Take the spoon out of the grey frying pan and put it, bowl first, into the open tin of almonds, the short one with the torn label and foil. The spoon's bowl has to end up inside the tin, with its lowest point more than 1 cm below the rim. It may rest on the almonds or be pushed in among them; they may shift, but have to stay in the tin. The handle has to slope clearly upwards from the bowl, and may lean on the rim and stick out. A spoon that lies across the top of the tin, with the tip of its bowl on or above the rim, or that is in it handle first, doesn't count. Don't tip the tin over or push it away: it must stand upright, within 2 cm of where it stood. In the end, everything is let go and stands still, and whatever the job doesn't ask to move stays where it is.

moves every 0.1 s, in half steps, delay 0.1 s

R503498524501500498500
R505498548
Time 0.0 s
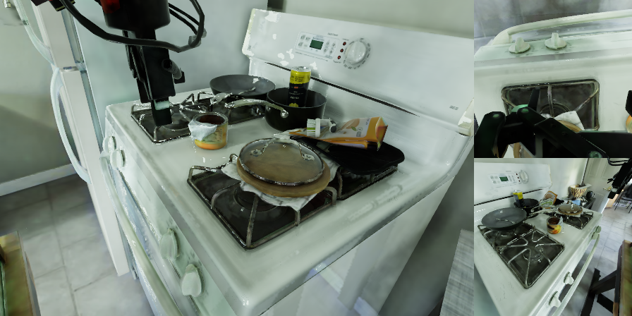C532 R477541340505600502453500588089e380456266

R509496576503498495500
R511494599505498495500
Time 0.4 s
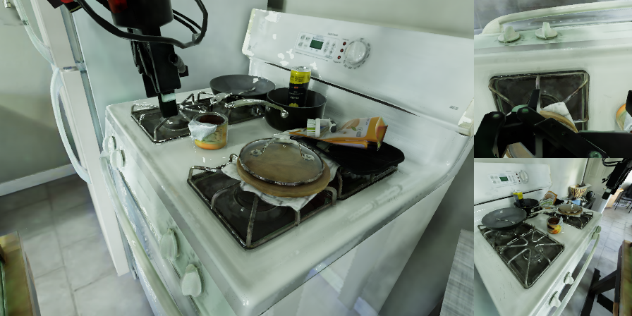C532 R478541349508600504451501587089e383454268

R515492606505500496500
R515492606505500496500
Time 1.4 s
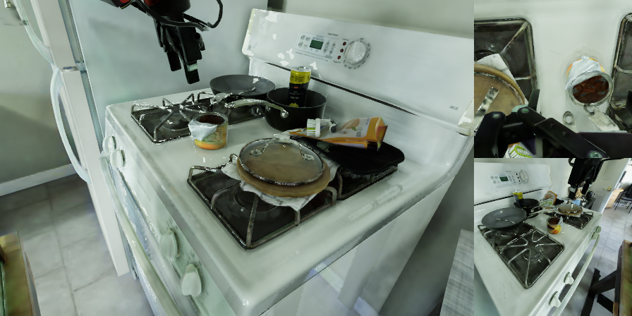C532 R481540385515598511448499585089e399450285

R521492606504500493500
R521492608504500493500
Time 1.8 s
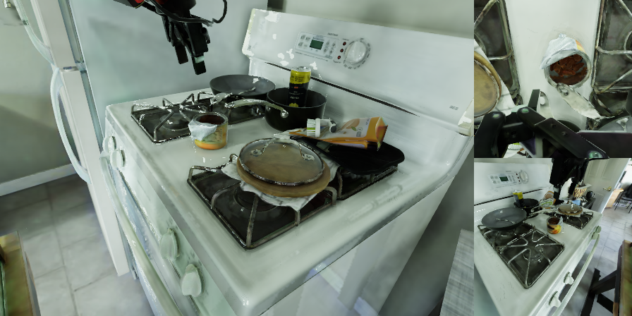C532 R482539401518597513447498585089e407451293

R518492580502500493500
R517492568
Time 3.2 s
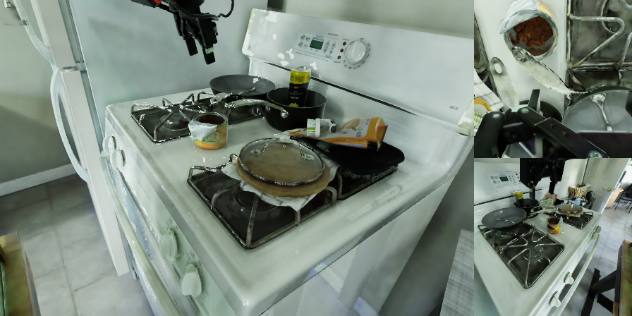C532 R485539418521596516446498584089e417453303

R504492507
R504494505
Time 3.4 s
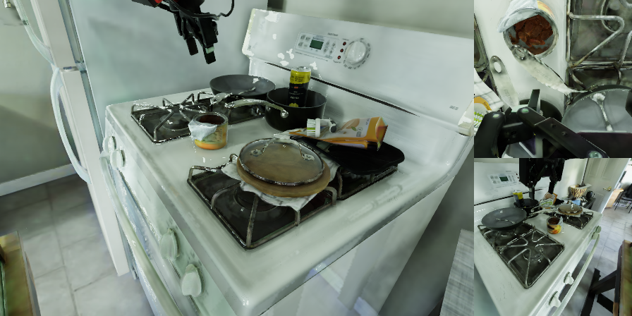C532 R485538418522596516446498584089e417453303

hold
hold
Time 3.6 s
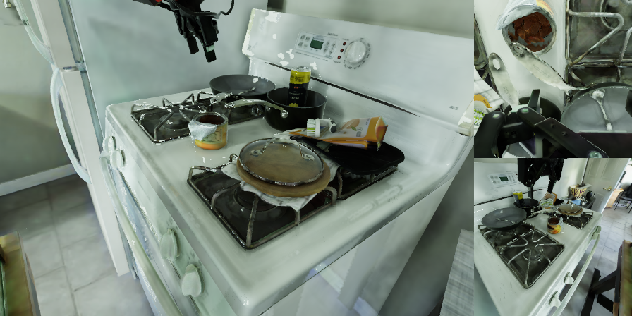C532 R486538419523596516446499584089e417453303

hold
hold
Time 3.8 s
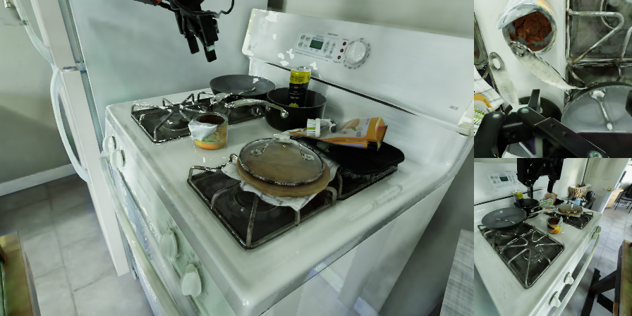C532 R486538419523596515447499585089e417453304

hold
hold
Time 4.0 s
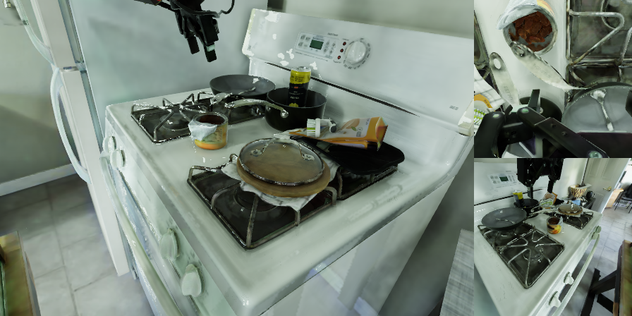C532 R486538419523596515447499585089e417453304

R510508520502494499460
R521514540502488499460
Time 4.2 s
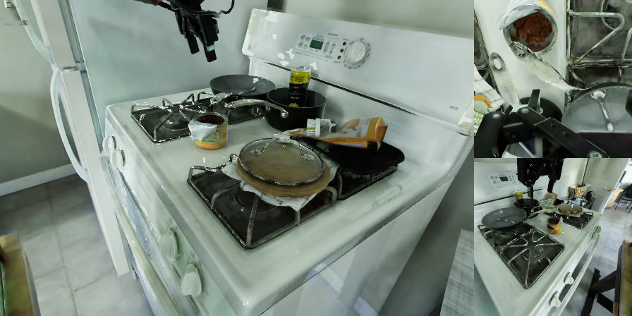C532 R486538419523596515447499585086e418454304

R533524566502482499460
R544532583502476499460
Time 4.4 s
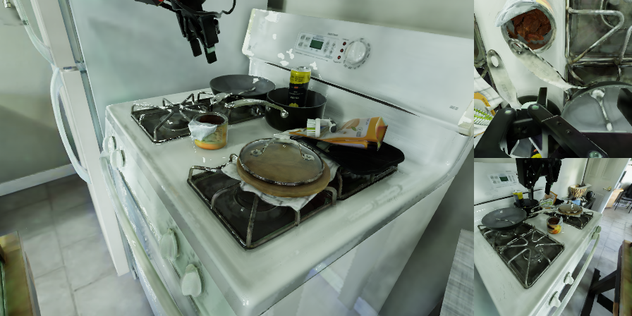C532 R487539421523596515445500583065e420455306

R547534589502474499466
R551534594504472499476
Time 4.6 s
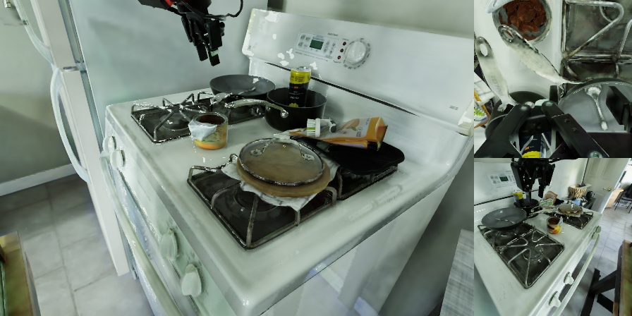C532 R489541425522596516442500581051e423456309

R552532598504470499485
R550528598504470499495
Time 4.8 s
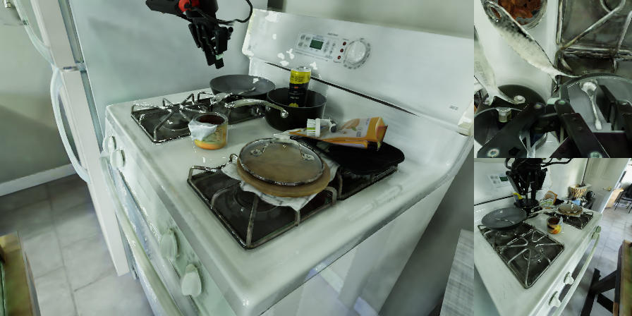C532 R493544432521596517436500577031e429460315

R550528600504470499500
R550528600504470499500
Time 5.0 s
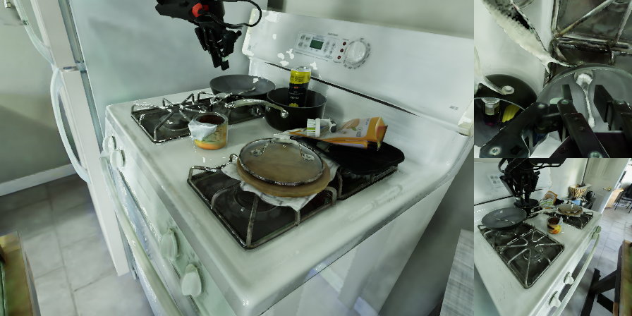C532 R496546439520596519432500573031e433464319

R550528598504472499500
R549528596502472499500
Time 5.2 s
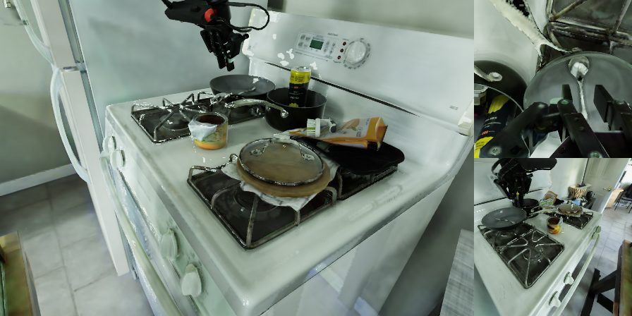C532 R500549445519596521427499569031e437468324

R549528596502472499500
R549528594502472499500
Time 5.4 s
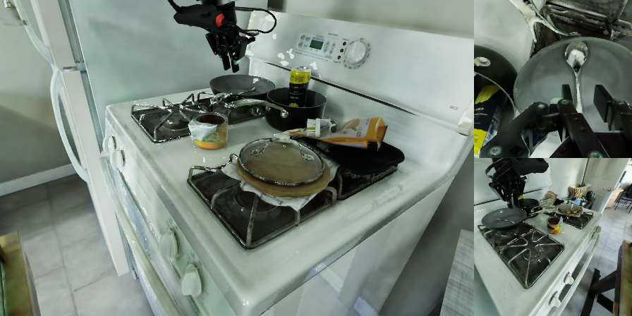C532 R503551451518596522424500565031e440474329

R548536592502474499500
R547542587502476499500
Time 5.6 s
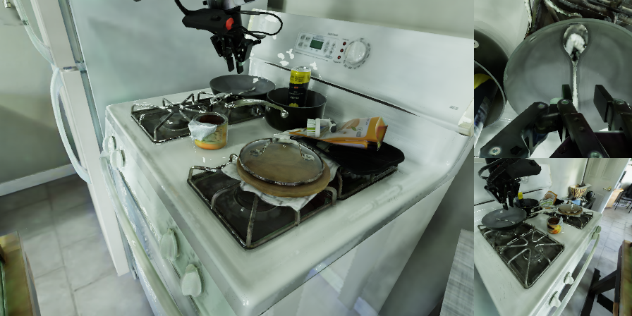C532 R506553457517596523420500561031e444480333

R538534568502482499500
R532536556502486499500
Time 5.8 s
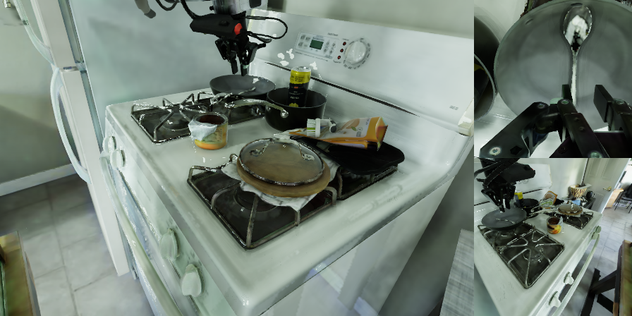C532 R508557461516596523418499558031e446486338

R525532545501490498500
R521528540501492498500
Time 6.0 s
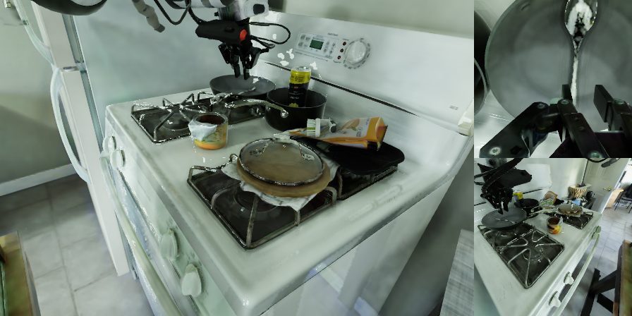C532 R510560464515596524418499557031e447490340

R518522535501492498500
R516514527501492498500
